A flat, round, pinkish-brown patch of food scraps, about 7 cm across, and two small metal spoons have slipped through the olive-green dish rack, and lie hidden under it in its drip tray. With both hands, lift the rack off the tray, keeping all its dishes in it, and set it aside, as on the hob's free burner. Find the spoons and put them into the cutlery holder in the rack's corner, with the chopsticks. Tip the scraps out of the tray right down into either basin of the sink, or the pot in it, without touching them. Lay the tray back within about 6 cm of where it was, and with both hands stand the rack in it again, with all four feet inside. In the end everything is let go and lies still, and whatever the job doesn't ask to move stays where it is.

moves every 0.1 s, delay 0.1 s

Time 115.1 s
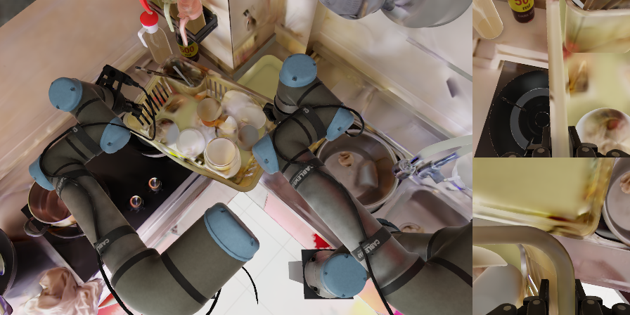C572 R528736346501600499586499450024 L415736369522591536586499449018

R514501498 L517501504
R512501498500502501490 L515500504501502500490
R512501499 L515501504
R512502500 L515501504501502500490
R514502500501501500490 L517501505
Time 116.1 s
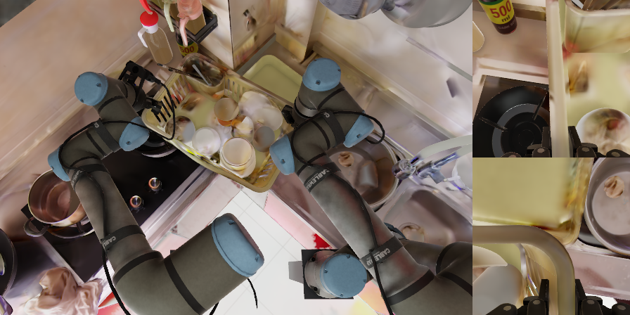C572 R540738345501600500584499446024 L428737372523591535584500446018

R512501501500502501490 L515502506500502500490
R513501501 L516501507
R513502501 L516502507501502500490
R513502501501501501490 L516501507
R512502501500502500490 L515501507501502500490
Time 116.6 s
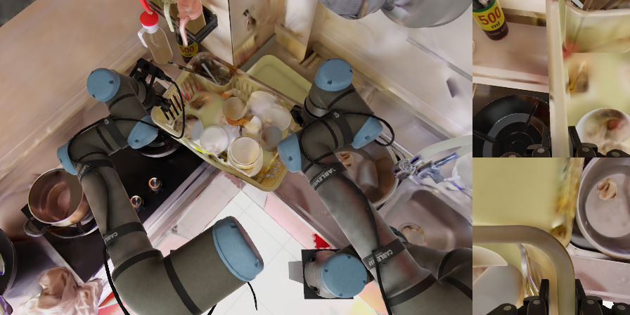C572 R546739346501600499583499445024 L435738375523591535583500444018

R513501501 L516501507
R512501502 L515502507
R513501503501501501490 L515500508500501500490
R512502503 L515501508500502500490
R512502503501502501490 L515501508
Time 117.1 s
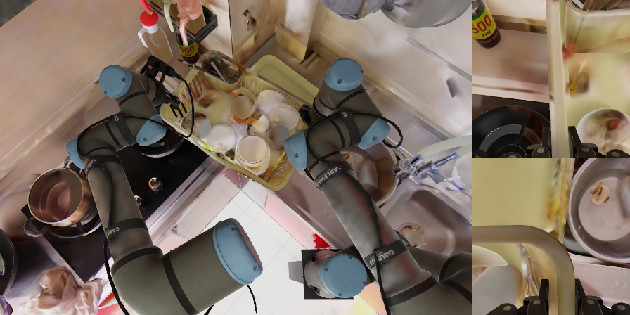C572 R552740346500600500582499442024 L442739378524591534582500442018

R512502503 L515501508
R512502504 L515500509501501500490
R512502504500501500490 L515500509
R507501503 L510500507
R507501503 L510499507500501500490
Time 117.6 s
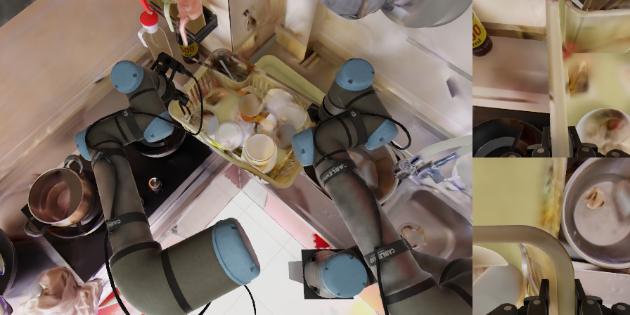C572 R558741347501600500580499441024 L448741381525591534581500441018

R508501504 L511500508
R511502506500501501490 L514501511500502500490
R511502507 L514501511
R510502507501502501490 L513500511
R511501506 L514500511501501500490
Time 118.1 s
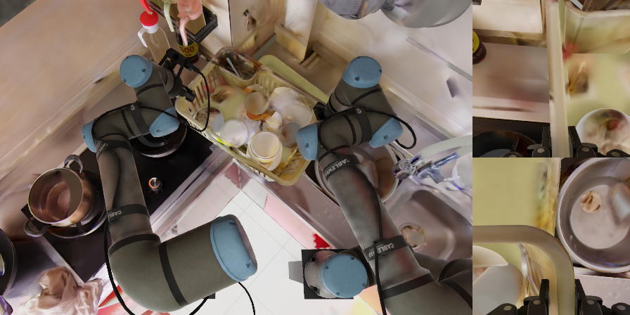C572 R563742349500600499580499440024 L453742385526591533580499439018

R511502506 L513501511
R508502505 L510501508
R507501506500501500490 L509500509501501500490
R507501508 L509500510
R510502509 L512500513
